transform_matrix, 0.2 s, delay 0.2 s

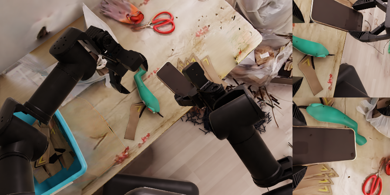R 439 -76 132, 32 39 -87, 76 -65 -1, 73. L 433 92 169, -29 -50 -82, -86 51 0, 94. Camera 179 36 1074, 22 2 -97, 11 -99 0
right matrix: 0.565 0.762 0.318 0.439 0.657 -0.648 0.386 -0.076 0.500 -0.009 -0.866 0.132; gripper: 0.073
left matrix: -0.419 -0.860 -0.290 0.433 -0.703 0.510 -0.496 0.092 0.574 -0.004 -0.819 0.169; gripper: 0.094

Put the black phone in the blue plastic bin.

right matrix: 0.460 0.851 0.252 0.375 0.735 -0.525 0.429 0.003 0.497 -0.012 -0.867 0.139; gripper: 0.057
left matrix: -0.419 -0.860 -0.291 0.433 -0.704 0.510 -0.495 0.092 0.574 -0.003 -0.819 0.169
